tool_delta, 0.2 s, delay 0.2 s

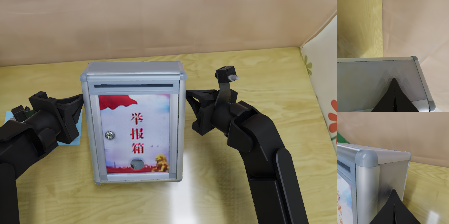R 70 559 264, -65 40 64, 76 33 57, 0. L -164 559 253, 48 42 77, -18 -82 55, 0. Camera 764, 4 93 37, 100 -5 0

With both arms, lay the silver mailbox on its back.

R479494546506498501500 L494481545505494499501
